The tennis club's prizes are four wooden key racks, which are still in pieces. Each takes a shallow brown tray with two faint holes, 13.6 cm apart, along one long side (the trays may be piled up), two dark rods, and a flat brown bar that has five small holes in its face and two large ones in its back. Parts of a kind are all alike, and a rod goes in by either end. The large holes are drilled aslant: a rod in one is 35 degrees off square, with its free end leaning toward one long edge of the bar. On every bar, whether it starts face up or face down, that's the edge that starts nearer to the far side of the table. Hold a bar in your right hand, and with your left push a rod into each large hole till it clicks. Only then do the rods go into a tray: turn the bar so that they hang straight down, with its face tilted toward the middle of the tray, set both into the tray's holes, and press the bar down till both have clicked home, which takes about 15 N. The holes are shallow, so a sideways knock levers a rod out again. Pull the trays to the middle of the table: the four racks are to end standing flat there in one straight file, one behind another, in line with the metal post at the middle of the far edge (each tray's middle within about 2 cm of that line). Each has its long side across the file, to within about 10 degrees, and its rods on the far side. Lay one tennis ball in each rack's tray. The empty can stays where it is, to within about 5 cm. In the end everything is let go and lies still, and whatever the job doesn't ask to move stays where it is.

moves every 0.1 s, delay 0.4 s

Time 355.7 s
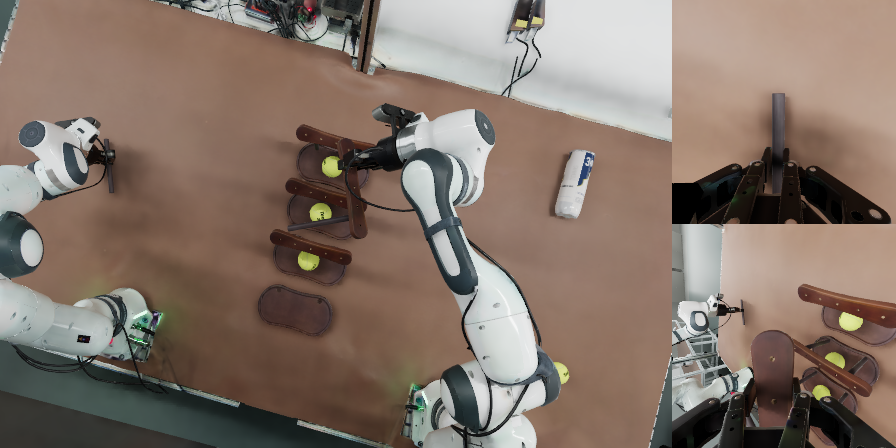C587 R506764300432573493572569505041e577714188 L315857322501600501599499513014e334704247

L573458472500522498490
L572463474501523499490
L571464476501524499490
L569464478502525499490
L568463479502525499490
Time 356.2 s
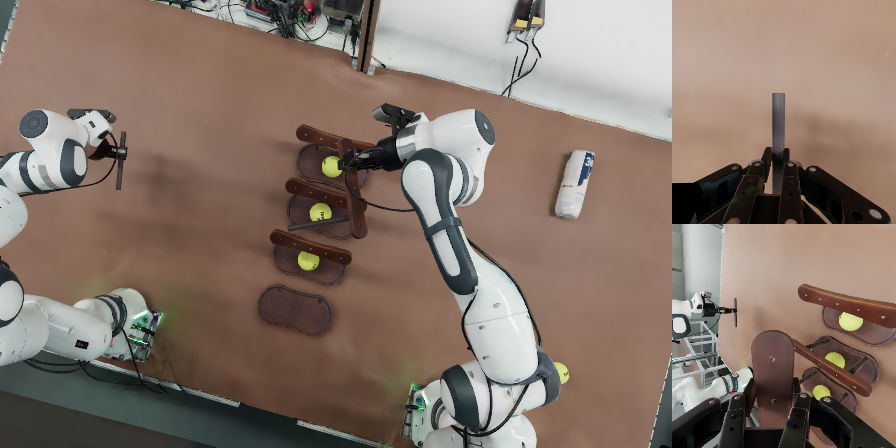C587 R506764300432573493572569505041e577713188 L339834320507600501599493491014e333694228

L568461482502525498490
L569460484502524498490
L571460486502524498490
L573461487503524497490
L574462487503523497490
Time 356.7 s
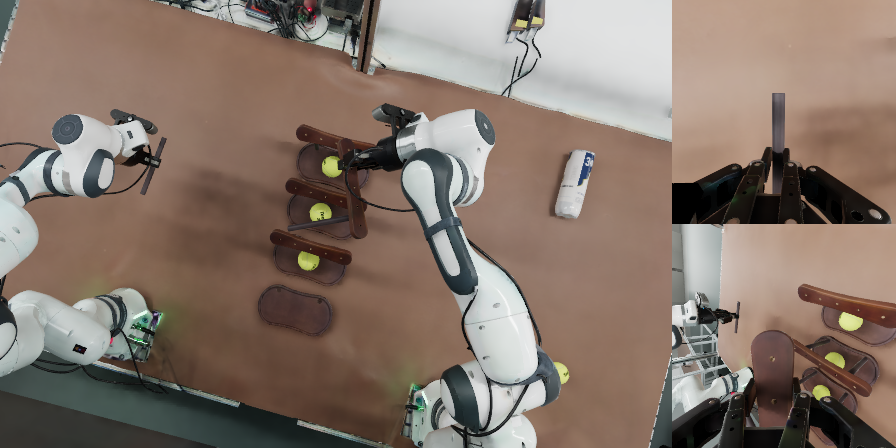C587 R506764300432573493572569505041e577713188 L370821314511599501592490462014e334692217

L574462487503523496490
L574463488502523497490
L574464489502523497490
L575465491503523497490
L577468493503523497490
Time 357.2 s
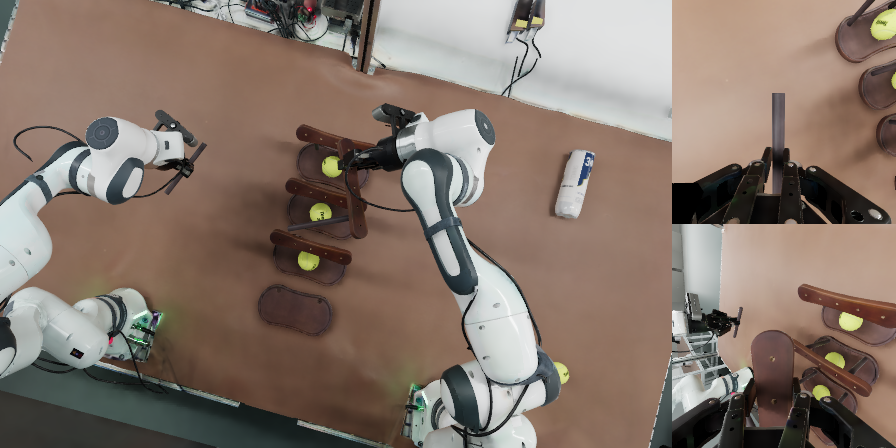C587 R506764300432573493572569505041e577713188 L400807309516599502575489435014e336691214

L578470494503523498490
L578471495503523498490
L579470496503522498490
L577472498503521498490
L574473500503519499490
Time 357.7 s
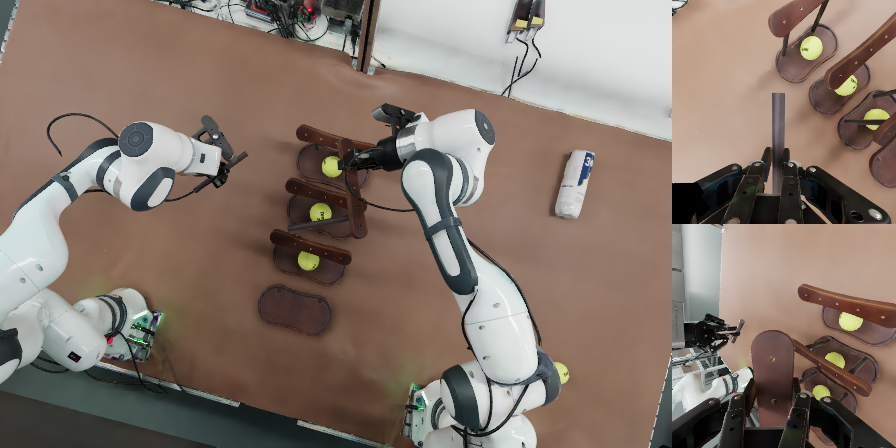C587 R506764300432573493572569505041e577713188 L429792303522598502551491414014e340692214

L569476502503517500490
L565478505503514500490
L559482509503511501490
L553485512503508502490
L541490515503505503490
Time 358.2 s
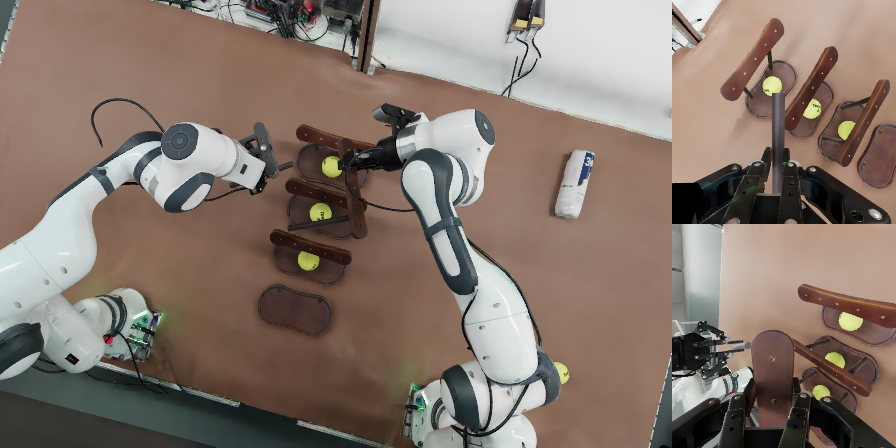C587 R506764300432573493572569505041e577713188 L458779298528596501525494403014e350695220

L531494516503503504490
L517498516503501504490
L506501514503499505490
L499502513503498505490
L496502511503498505490
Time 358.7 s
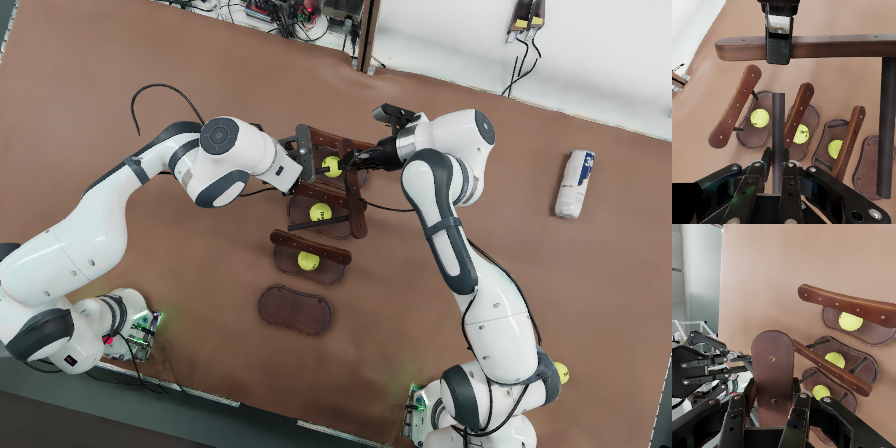C587 R506764300432573493572569505041e577713188 L479772297531595498512494401014e360700228

L495502510503498504490
L495502510503498504490
L496503508502498503490
L498502506501498502490
L499502503
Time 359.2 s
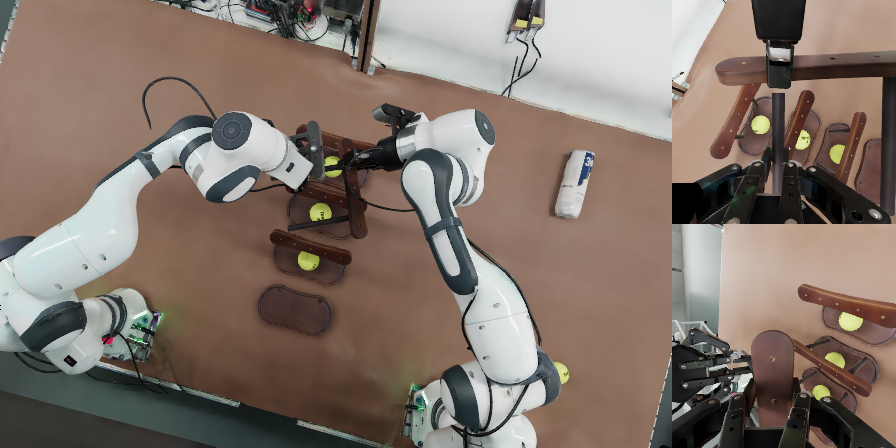C587 R506764300432573493572569505041e577713188 L483771298531595498510495401014e364703231

L500501502
hold
hold
hold
hold
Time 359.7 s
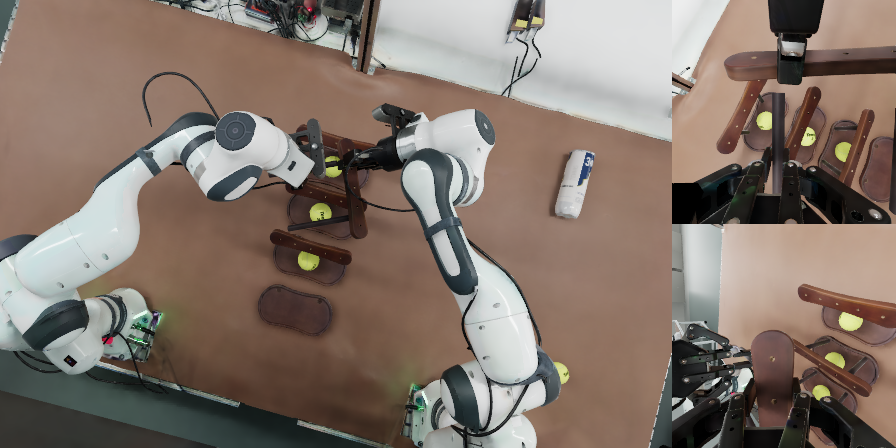C587 R506764300432573493572569505041e577713188 L482772301528596501512497401014e365703231

L504499498499499499490
L508499497498498498490
L512499498
L515499498
L517498499
L517498499
L515498500
L513498500
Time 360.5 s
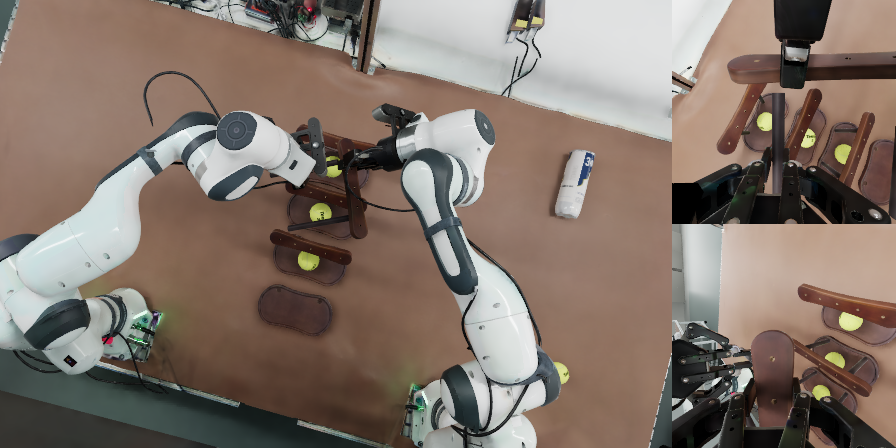C587 R506764300432573493572569505041e577713188 L483771301528596501514497401014e365704232

L509497500
L506496500
L501494499
L498492499
L498490499
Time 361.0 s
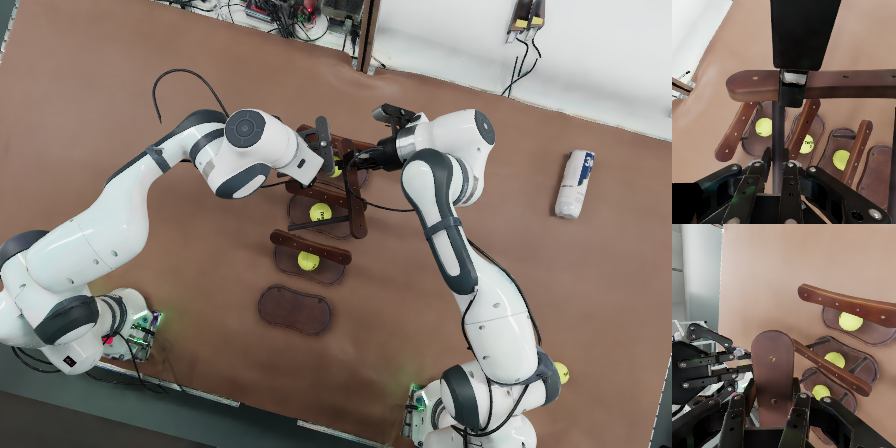C587 R506764300432573493572569505041e577713188 L487771301529596500514496401014e368706233

L497489500
L498490500
L500491501
R500503500 L503493501
R501503500 L506495502
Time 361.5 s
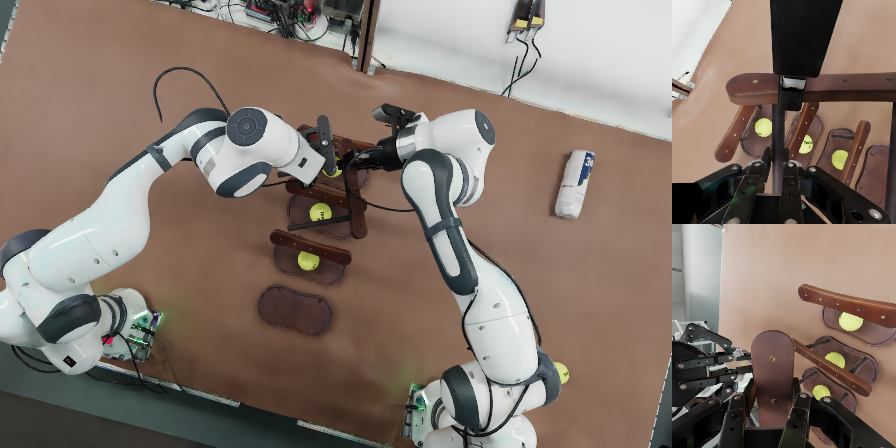C587 R506764300432573493572569505041e577713188 L488769301529596499514495401014e369707234

R501503500 L506495502
R501502500 L507496502
L507498502
L506497502
L505496502
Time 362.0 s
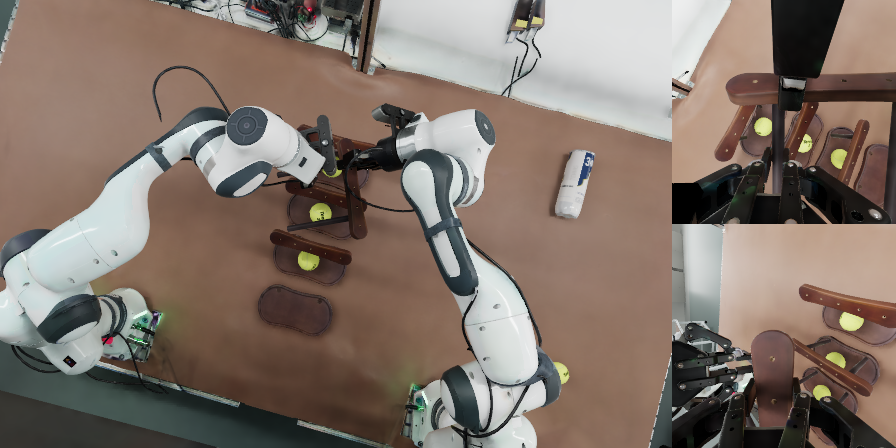C587 R506764300432573493572569505041e577713188 L488769301528596499514495401014e369707234

R498499501 L505495502
R498499501 L505495502
R498499501 L504495502
R498499501 L504495502
L503496502
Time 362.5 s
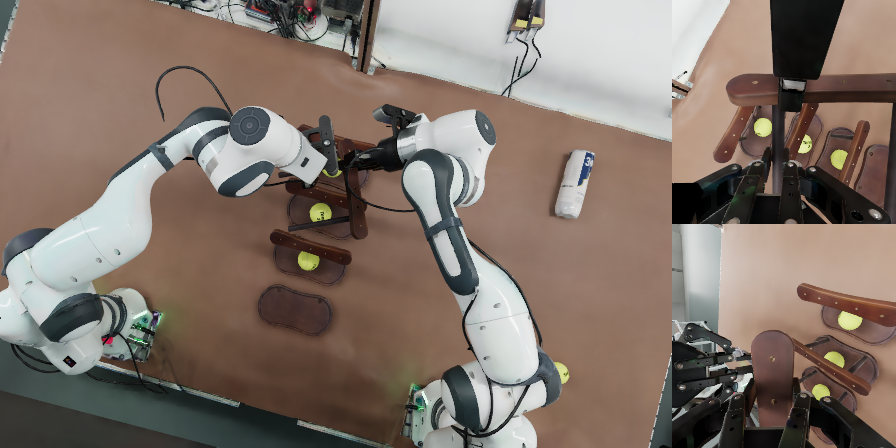C587 R507764300432573492572569505041e577713188 L489770301528596499513495401014e370707234

L502497502
L502498502
L501499502
L501499502
R489502497500499501490 L511495502501500497490
R480502494499498502490 L519492502502500494490
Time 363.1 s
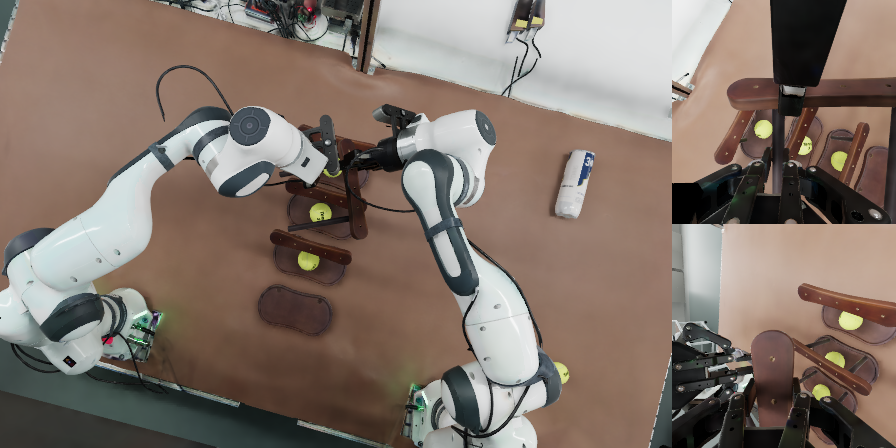C587 R507764300432573493572569505041e577713187 L489769301529596499514495401014e370707234

R480502493499498502490 L520492502502500494490
R481503493499498502490 L518492501501500495490
R481502493498498502490 L518492501501500495490
R481502493498498502490 L518492501501500495490
R481502492498498502490 L518492501501500495490
R481502492498498502490 L518492501501500495490
R481502492498498502490 L518492501501500495490
R488502495499498502490 L511495500500500497490
R493502497499499501490 L506498500500500498490
R498501499500499500490 L501500500500500499490
R498501499
R499501499 L498500499500500500490
L495501499500500501490
R500501500 L492502498
L490502498499500502490
L493501499
L496501499
L498500500
L498500500
L498500500
L498501500
L498501499
L498501499
L498501500
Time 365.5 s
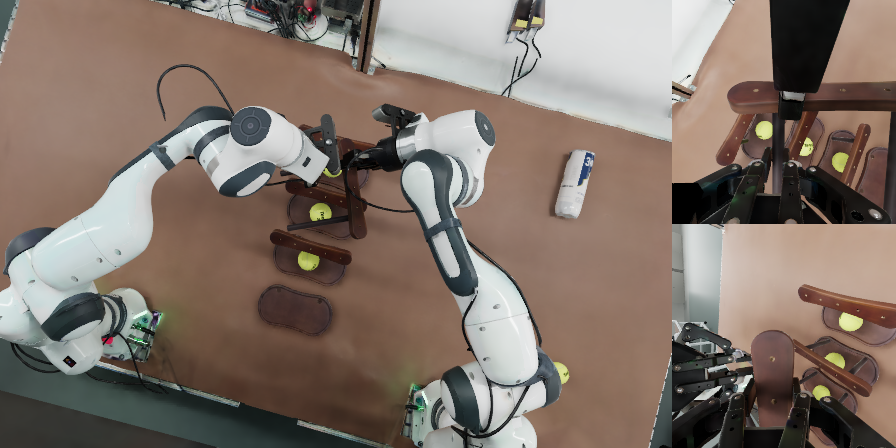C587 R506764300432573493573569505041e577713187 L490768301529596500514496401014e370708235

L498501500
L498501500
hold
hold
hold
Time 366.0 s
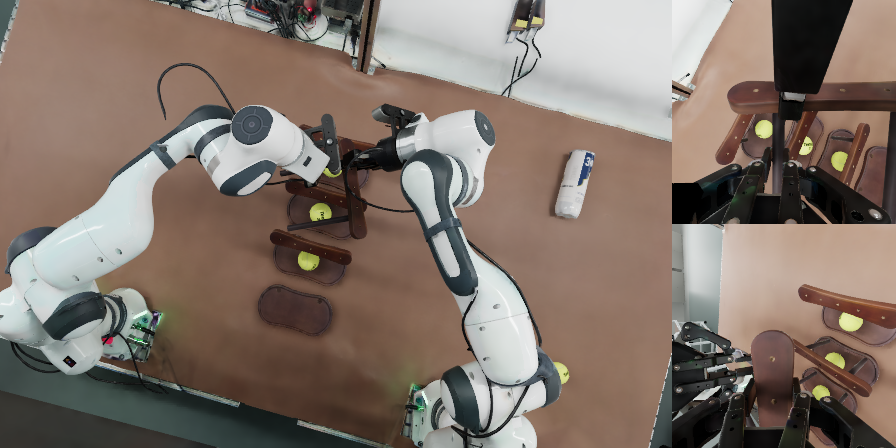C587 R506764300432573493572569506041e577713187 L490768301528596499514495401014e371708235

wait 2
R492498499
R483497498
R482498495500501500514
R482499493499501501506
R484499487498501501506 L502499500
R486500482497500501500 L503500500
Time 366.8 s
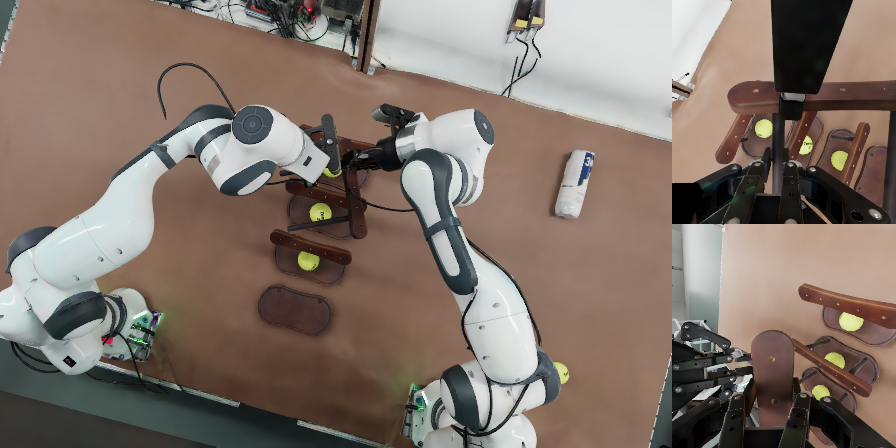C587 R506764300432573492572569506041e577714188 L490769301528596499514495401014e371708235

R493499477497500501500 L502502499
R497496471496500502500 L503503498
R501492467496499502500 L503503498
R505488464497499502500 L502503498
R506485467497500502500 L502504498
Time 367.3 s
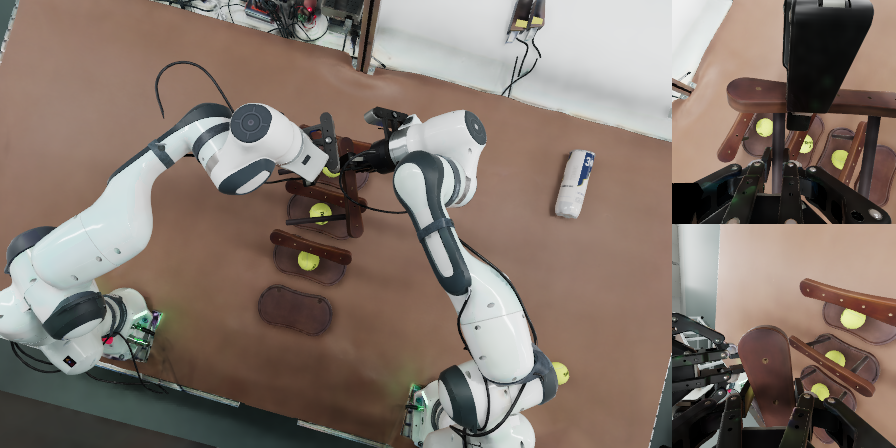C587 R503766298433574490573568507047e576714188 L489768302527596499514495401014e371708235

R507484469498500502500 L501504499
R506485476499501503500 L500504499
R505487482499501503500 L500503498
R504489486500502503500 L499501498
R502490489500502503500 L499500498
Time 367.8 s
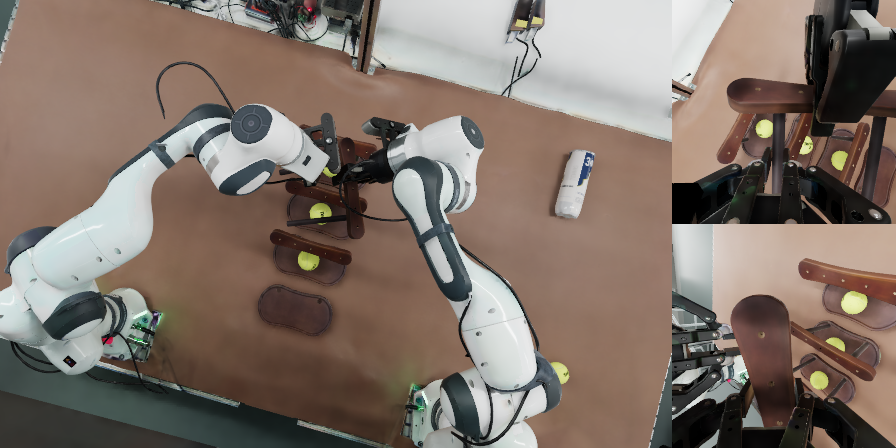C587 R504767291434574484574567507047e576711185 L490768301528596500514496401014e371708235

R502492491500502503460 L499500498
R502493492500502503460 L499500498
R502492492501502503460 L499500498
R500491493501502503463 L499499498
R500491493501502503463 L499498499
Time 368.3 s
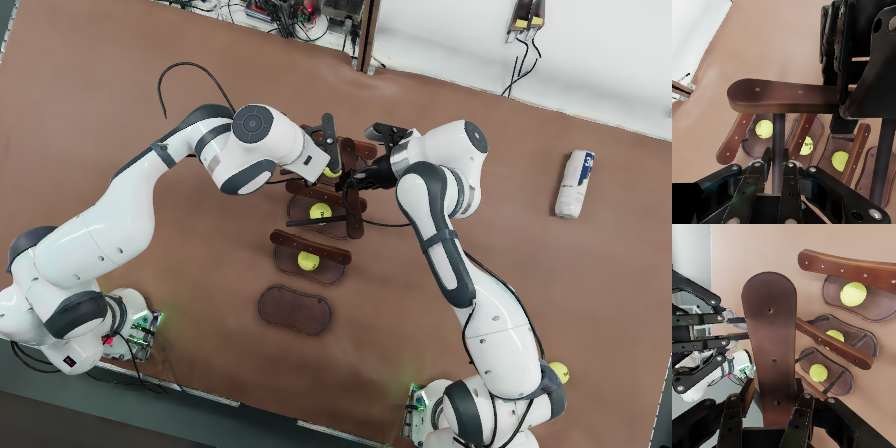C587 R505766287435574483574567506047e577709182 L490769302528596499514495401014e371709235

R500491493501502503463 L499498499
R500491493501502503490 L499498499
R500491494501502503490 L499499499
R499492495501502503490 L498500501
R499495497500502502490 L497502502
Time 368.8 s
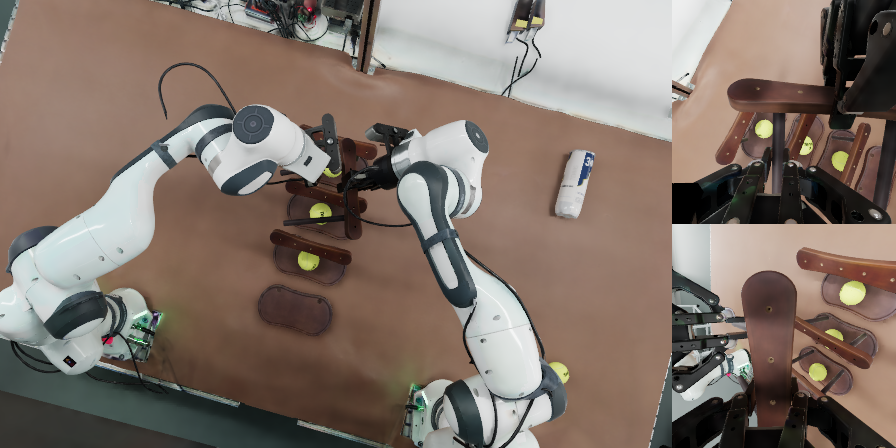C587 R506766287435574482574567506037e577709182 L490769301528596499514495401014e371709235

R499497498 L497505503
R499498498 L496506504
L496506504
L496506504
L496506504
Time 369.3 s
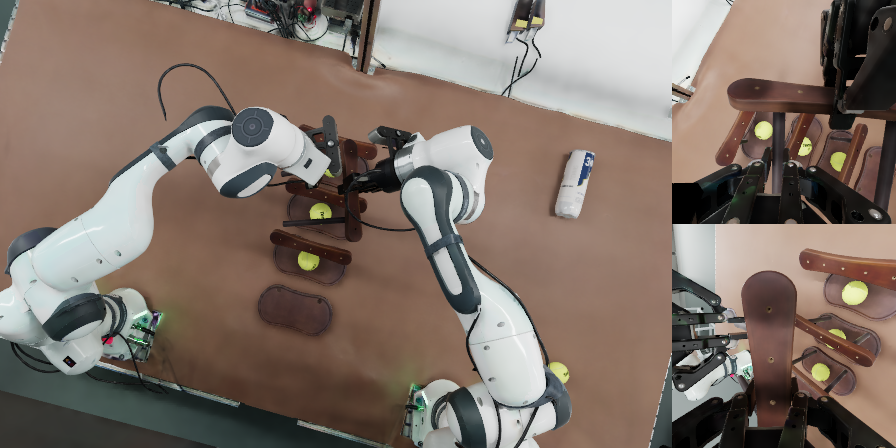C587 R506764286433573484573568506037e578707180 L491767300529596500513496401014e371708235

L496506504499499501532
L496506504499499501532
L496506504499499501532
L497504503500500500521
R503505503 L501500500500501500509
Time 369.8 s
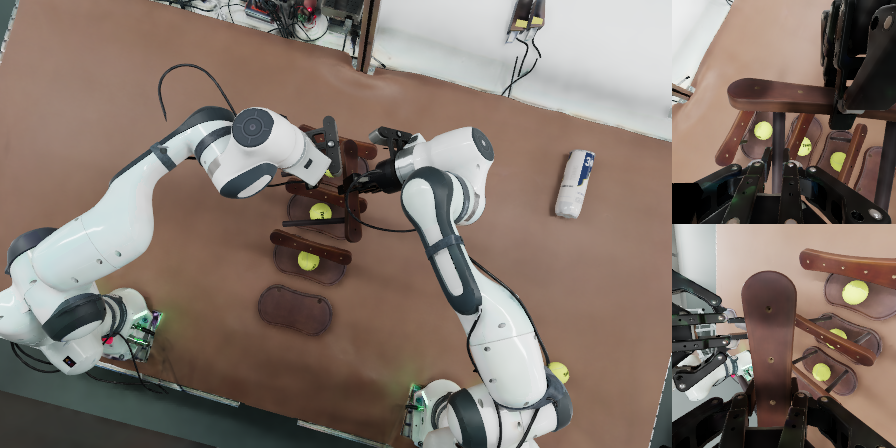C587 R506764286433572484573568505037e578706179 L491767300529596500513496401014e371708235

R503508504 L503498498
R503508504 L503497498
R502507504 L503497498
R501505504 L503497498
R500504504 L503497499
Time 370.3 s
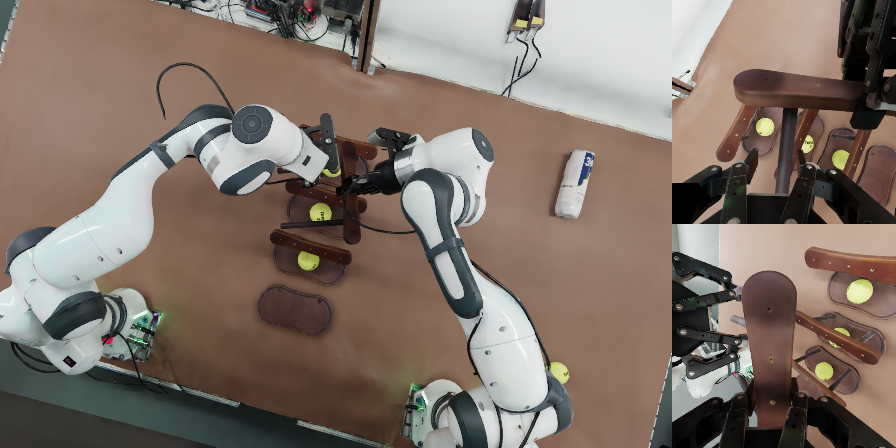C587 R505762284432572484572569506037e578706178 L489769302527596500514496401046e371708235

R500503504 L502497500
R500501504 L501498501
R500500504 L493488501
R500499504 L486479501
R500499504 L467461500
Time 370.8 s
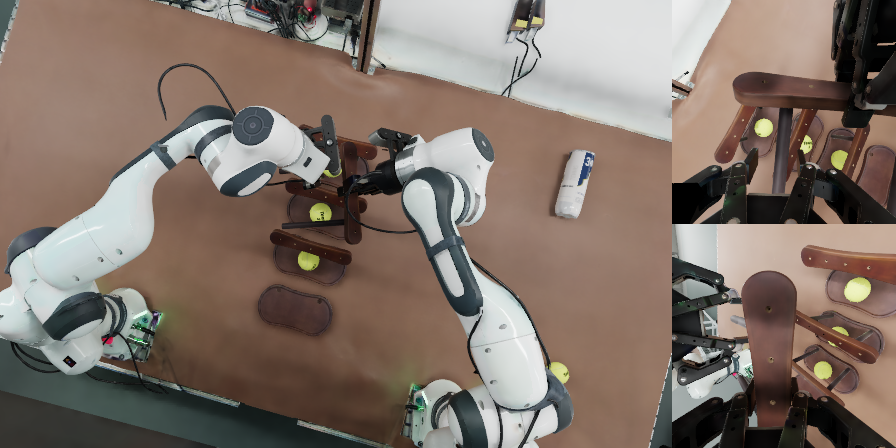C587 R506764284432572484572569505037e578706179 L490769301527596499514495401046e371708235

R500499503 L448446498499499501500
R500500502 L426457497498497502500
L412475495497496502500
L404506492496495503500
L400529489495494504500
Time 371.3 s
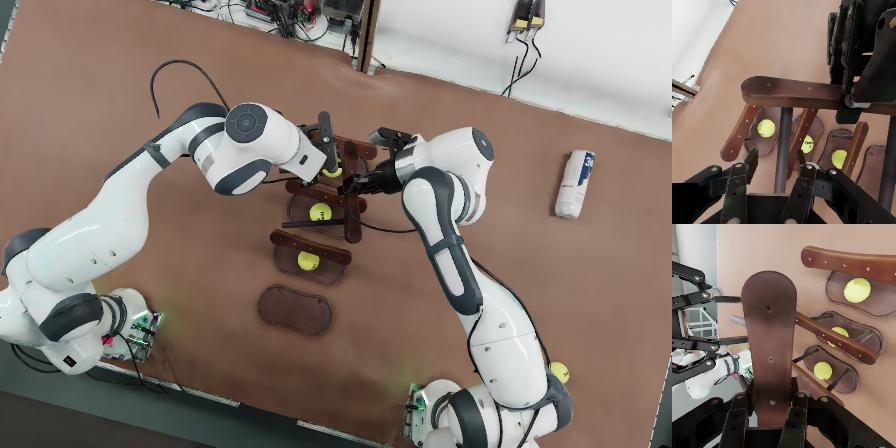C587 R506764285432572484572569505037e578706179 L487763302528596501513497401046e368706234

R495506490506498496490 L403546487495493503500
R490511481512496493490 L408553485496492502500
R481520463521493486490 L415560483496492501500
R475526444528489480490 L420564480496491501500
R472529427532486475490 L428570478497491501500
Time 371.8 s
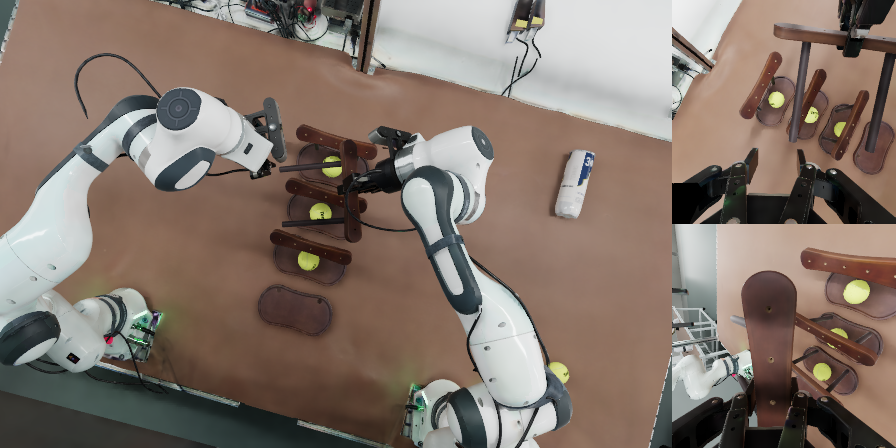C587 R506764285433572484573568505037e578706178 L458756305523597501519497402046e353697224

R472531417533483472490 L435574476497492501500
R477533415532482470490 L447571476497493500500
R482536418531483469490 L456567476498493500500
R488535426527484471490 L468552480498494499500
R491533433524485473490 L477540483498495498500
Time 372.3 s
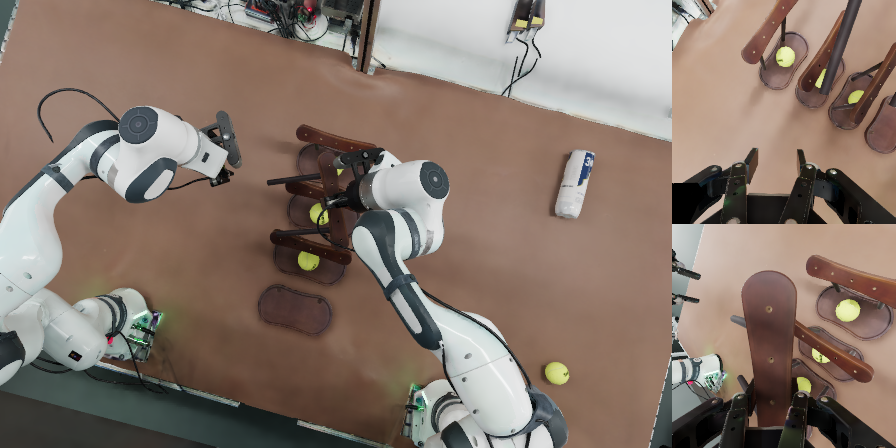C587 R495772278451587500583547530037e573700167 L430778303518598500528495404046e340692214

R494530439522486474490 L485521487499496498500
R495528443521486475490 L490508491499497497500
R494527441520486474490 L493500493499497497500
R494526438520485473490 L495497494499497497500
R495527434519485470490 L495497494499497497500
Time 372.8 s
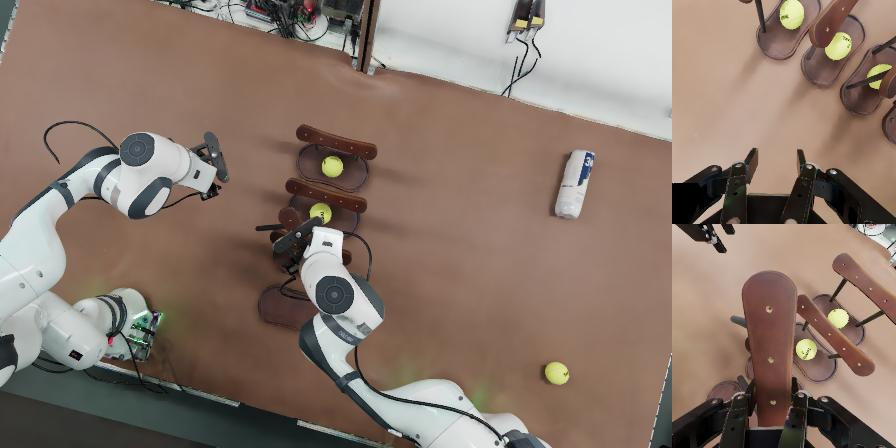C587 R482783252484595528582497557037e571694148 L417801297515599500534495406046e337691211

R494528432520485468490 L495498494499497497500
R492531434518486467490 L494499494
R490536437517487467490 L495499496
R489542445514489468490 L497500497
R486545452512490469490
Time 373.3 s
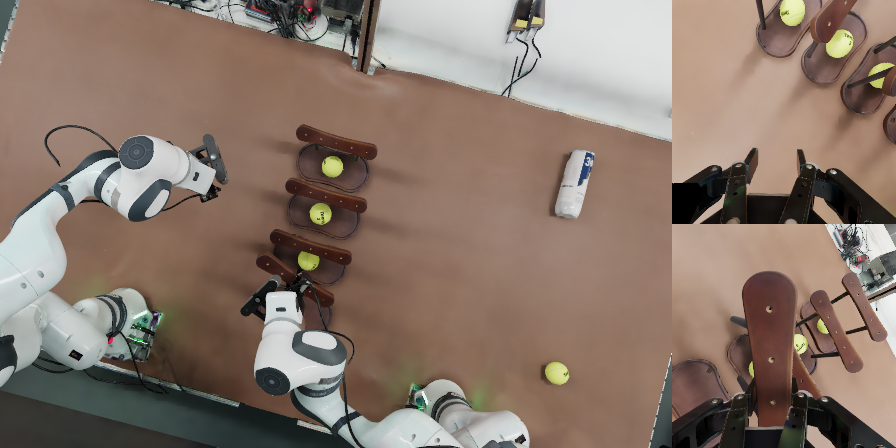C587 R475791232508585552563455564037e567694144 L417802296515599500535494406046e337691210

R486549464508493474490
R487551473505495478490 L502501501
R493545484502497485490 L502501502
R498536493501499490490 L502501502
R503520499501499493490 L502501502
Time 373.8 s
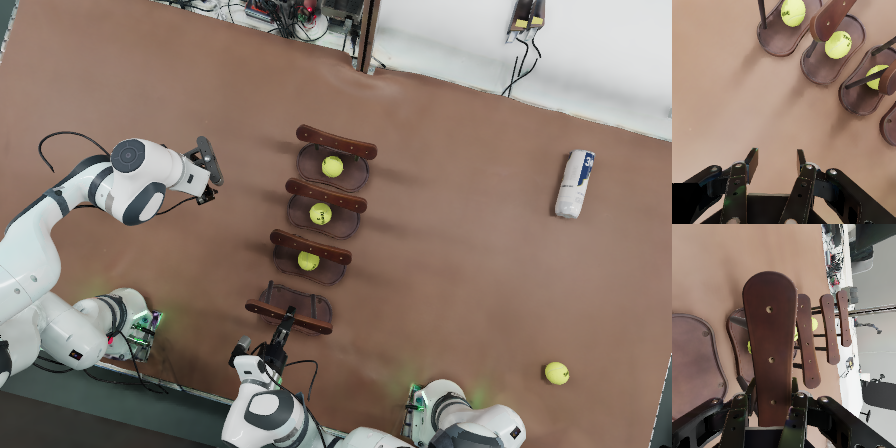C587 R470802208528563572530423556037e555699149 L415802295517598500537493407046e335691208

R506506501501499495490 L502501502
R507497499501499496490 L502501502
R508494497501499496490 L502501502
R509494496501498496490 L502501502
R509496496501498496490 L502501502
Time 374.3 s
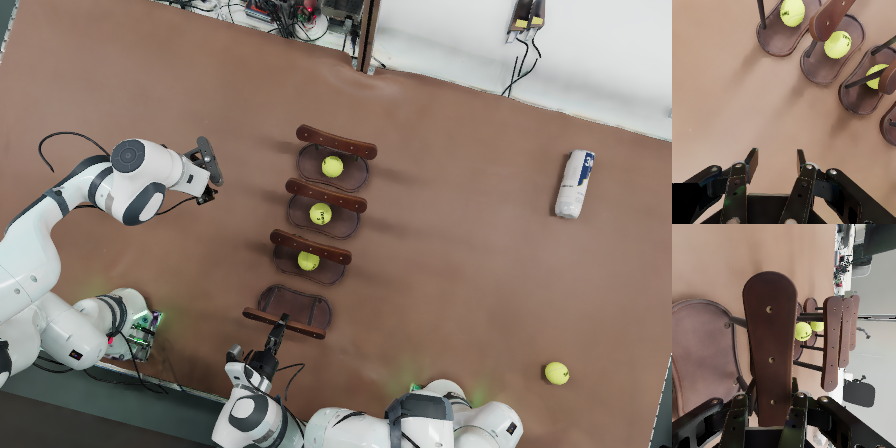C587 R465818203534557575518418554037e540710158 L415802295517598500536493407046e335691208

R509497496501498496490 L502501502
R508498497500498497490 L502501502
R507498498500498497490 L502500501
R505498499
R504496500
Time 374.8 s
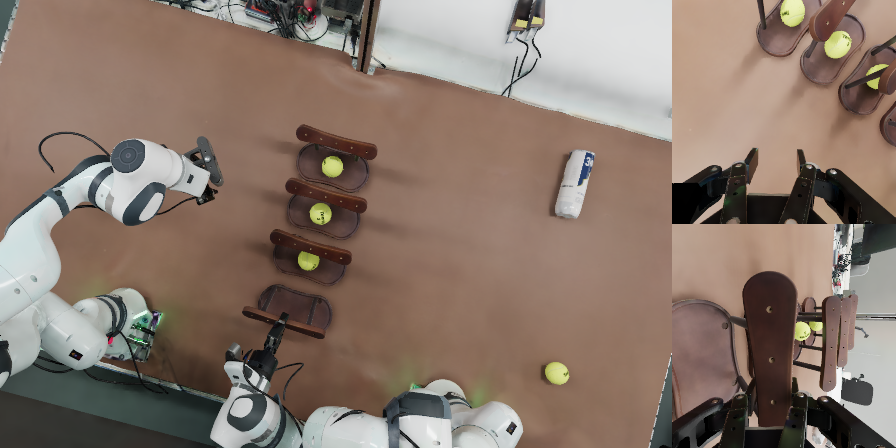C587 R465817204535556575518417554037e539710158 L415802295517598500536493407046e335691208

R502496500
R501496500
R501497500
hold
hold
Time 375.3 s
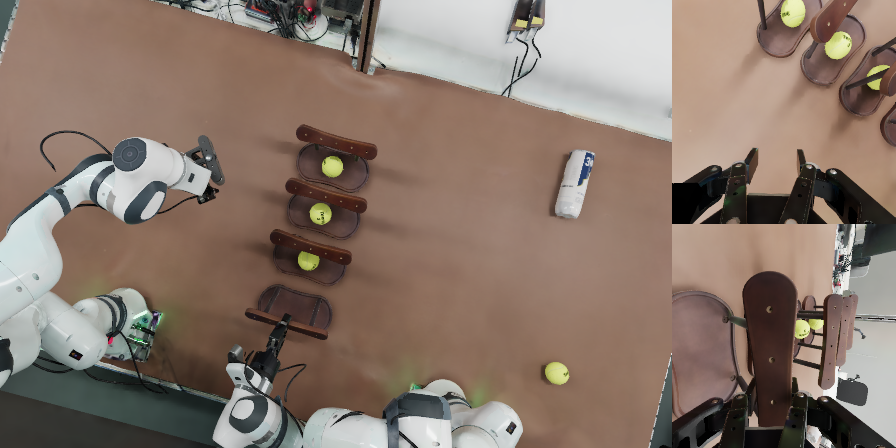C587 R467817203536555576514417554037e539710158 L415802296517598500536493407046e336691209

R500502501
R500503501
R499503500
R498503499
R498502499
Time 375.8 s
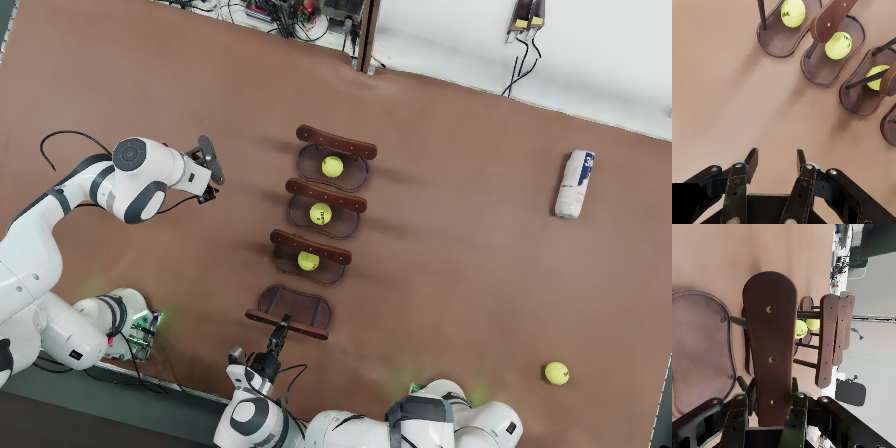C587 R468816203535554576514416553037e540709157 L415802296517598500536493407046e336691209

R498502499
R498502500
R498503500
R499502500
R499502500
R501507501497500502490
R502511502496499503490
R504512502496499502490
R505510501
R504506499
R502505498
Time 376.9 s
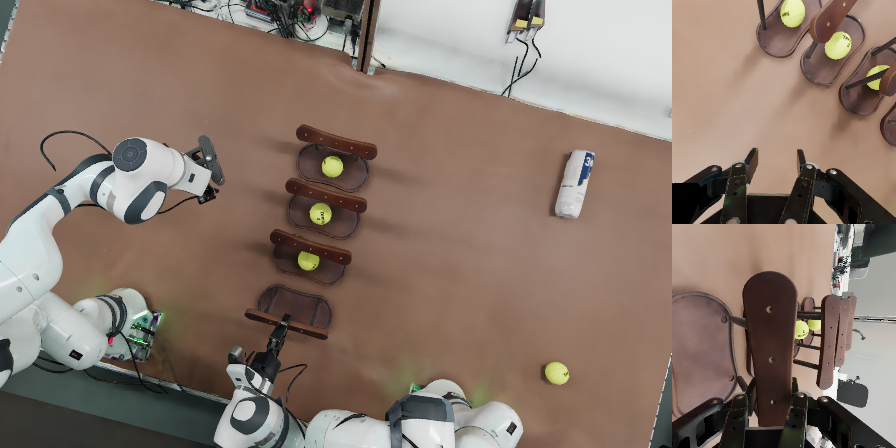C587 R467817203534556576514417554037e540709158 L415802295517599500536493407046e336691209

R501504498
R500505499
R500506499
R500508499
R499508496
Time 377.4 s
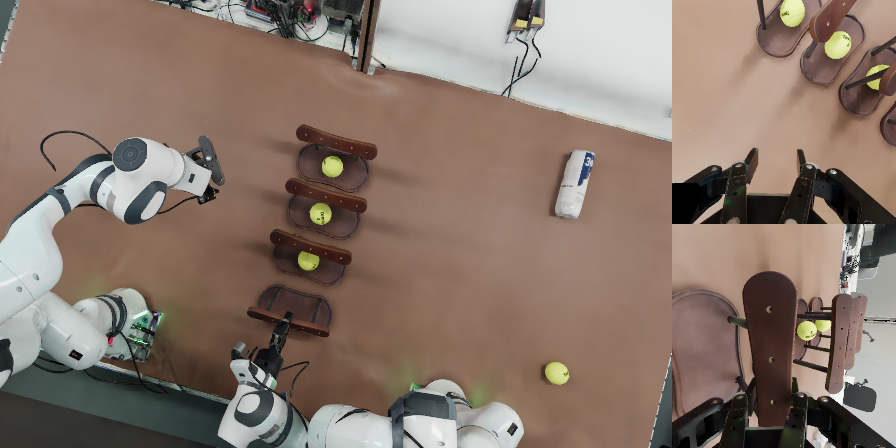C587 R468820203533559574515419557037e541709159 L415802295517599499536493407046e336691209

R499509493
R499509493
R499509494
R499508496
R499508497
R499507498
R500506499
R500506501
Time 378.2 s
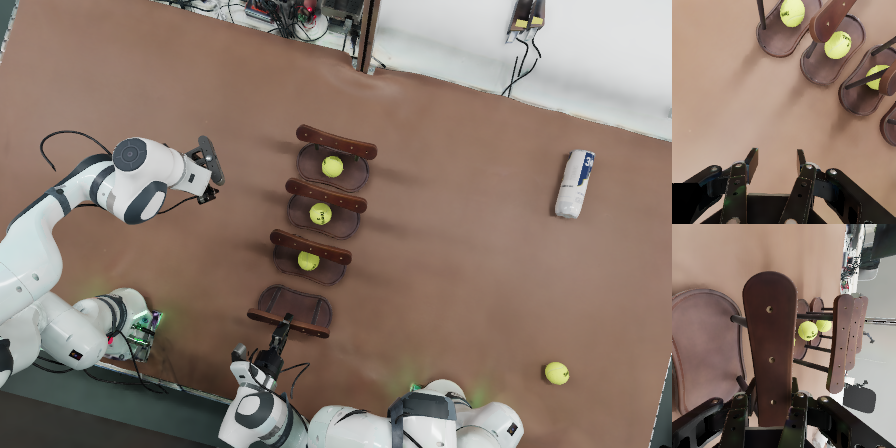C587 R468821202533559574514419558036e541709158 L415802295517599499536493407046e336691209

R500505501
R500505502
R501505502
R501505502
R501505503498502501490
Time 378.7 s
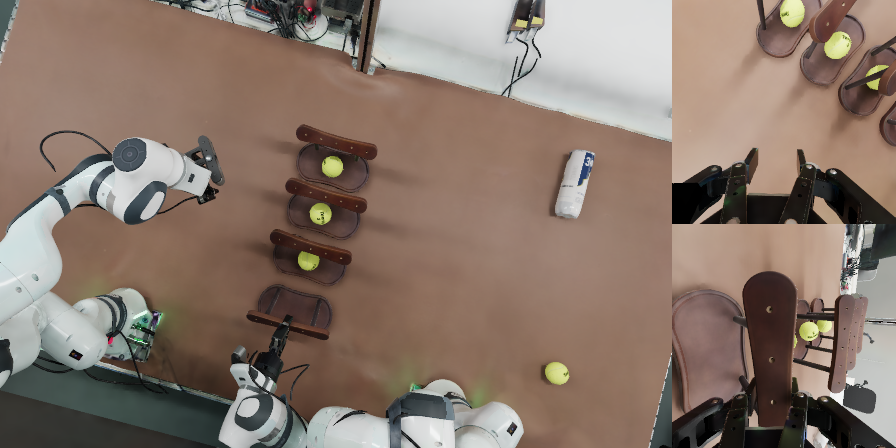C587 R468821201532558575514419557036e541709158 L415802295517599500536493407046e336691209

R502505504496502501490
R503504508493502502490
R504504511491501503490
R505504514488501503490
R507504515486501503490
R510505515485501503490
R511505514484501503490
R513506513484501503490
R514507512484501503490
R514507510485501503490
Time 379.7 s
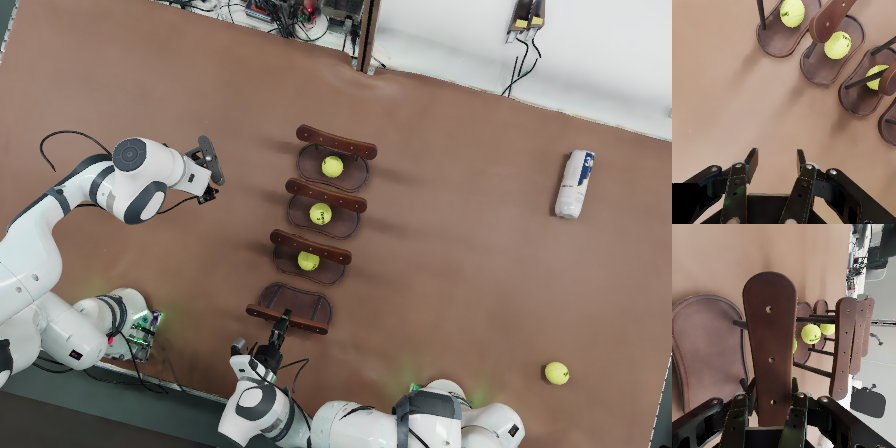C587 R467821206531563571516423562037e543708160 L415802295517599499536493407046e336691209

R514508508487501503490
R513508506488500502490
R512508504489500502490
R512507503490500502490
R511507501491500501490
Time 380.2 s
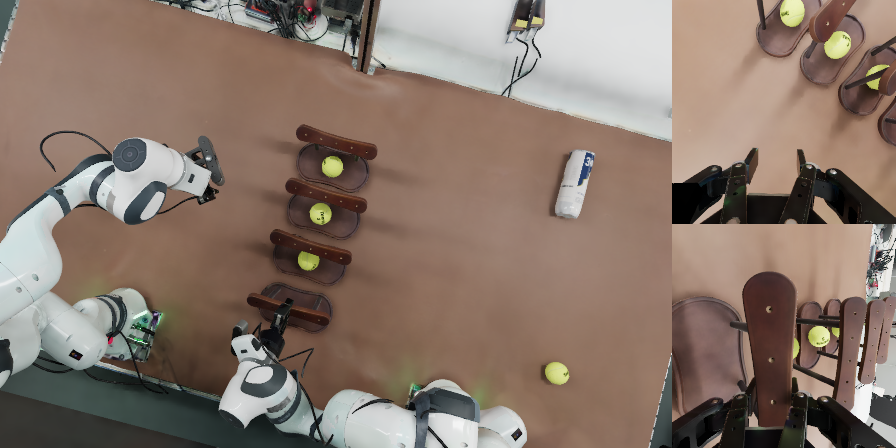C587 R468820213529574561520433571037e549706161 L415802295517599499536493407046e336691209

R511506500492500501490
R510505499492500501490
R510505498493501501490
R509505497494501501490
R509505495495500500490
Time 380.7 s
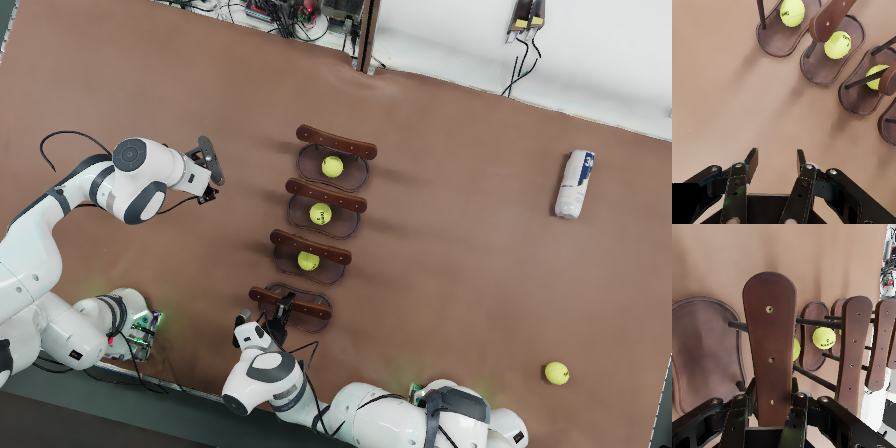C587 R469819216527578556521439576037e552704162 L415802295517599499536493407046e336691209

R508505494495500500490
R508505494495500500490
R508505494495500500490
R508505494495500500490
R508505494495500500490
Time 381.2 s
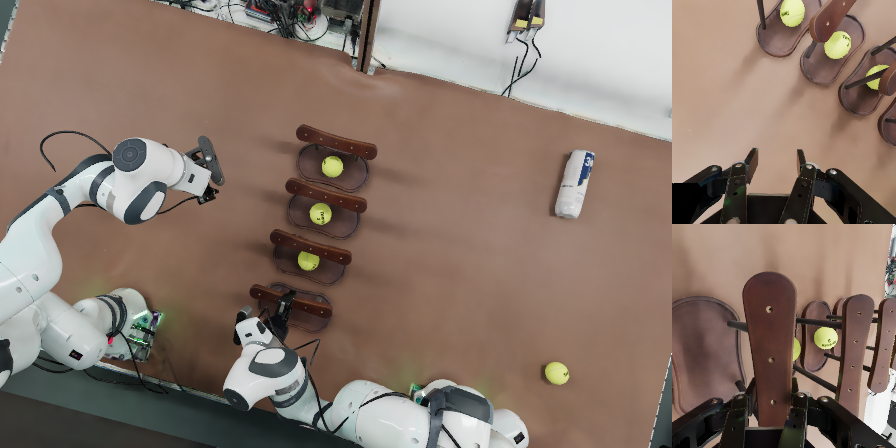C587 R470820218527580554521441578037e553704162 L415802295517599499536493407046e336691209

R512510493494500500490
R515516492493499500490
R516519491492499500490
R515522490492500500490
R513523488492500501490
R512525486492501500490
R512525486492501500490
R512525486492501500490
R512525486492501500490
R512525486492501500490
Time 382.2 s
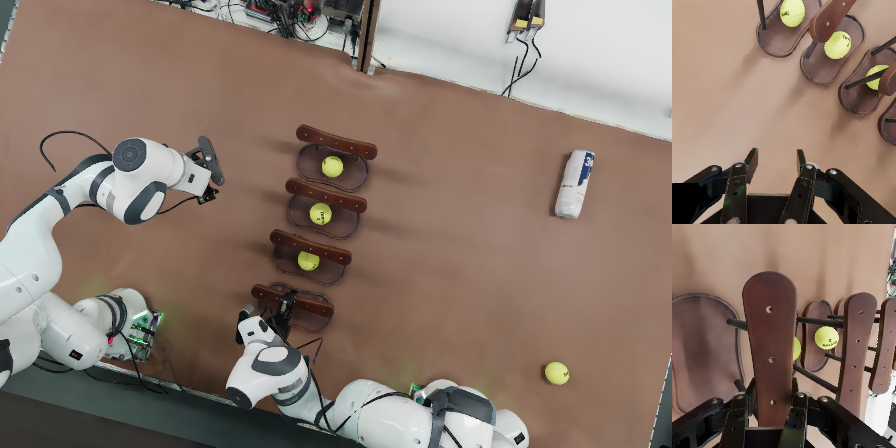C587 R471820218527580553520441578037e553704162 L415802295517599499536493407046e336691209

R511517489493501500490
R510509492495500500490
R509506493495500500490
R509502494496500500490
R508497495496500500490
R506493496496500500490
R505487497496500500490
R503482499496500500490
R503481502497500500490
R502480506
R501480508498501500490
R501480508
R500480506
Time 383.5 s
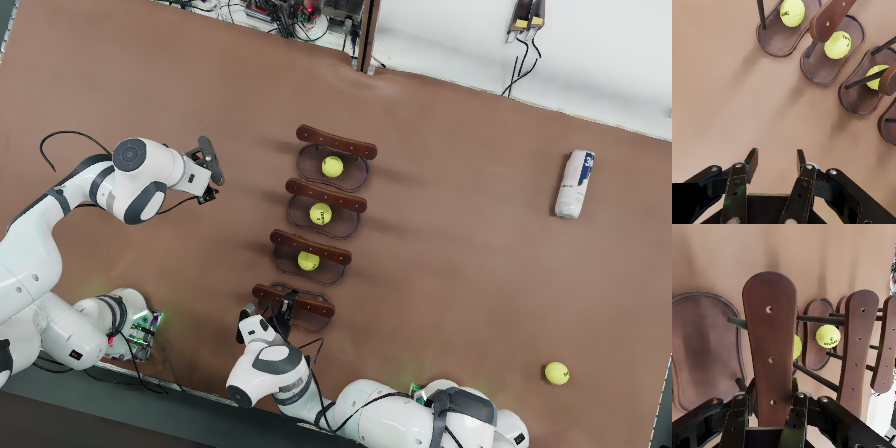C587 R472820218527581552521443579036e554703162 L415802295517599499536493407046e336691209

R499481504
R499481503
R499481502
R499482503
R501485502
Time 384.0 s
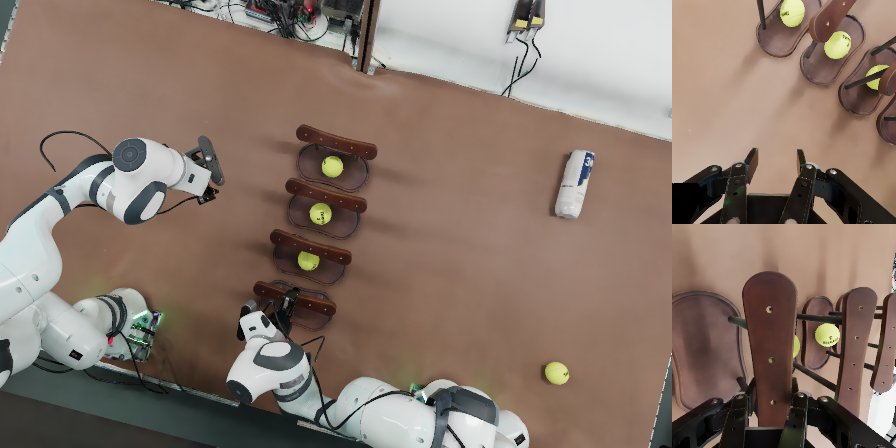C587 R472820220528582550522443579036e554703162 L415802295517599499536493407046e335691209

R503490501
R503495499
R503500499
R502503498
R502504498
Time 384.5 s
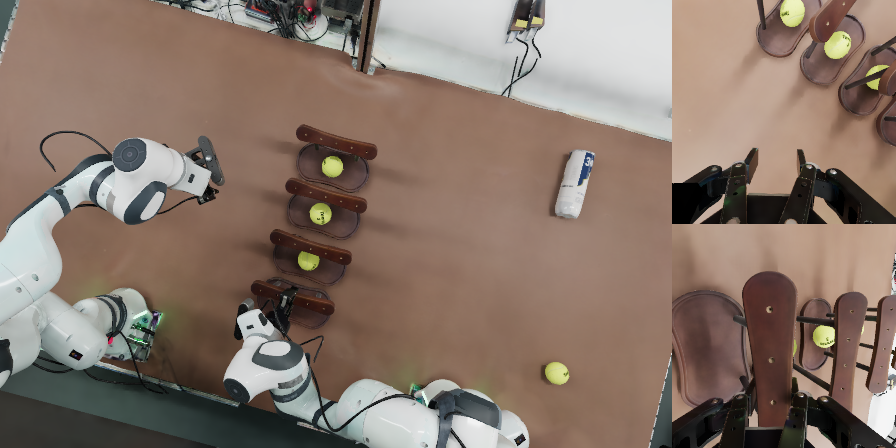C587 R471816220527583549522445580036e555703161 L415802295517599499536493407046e335691209

R501503498
R501503499
R500502499
hold
hold
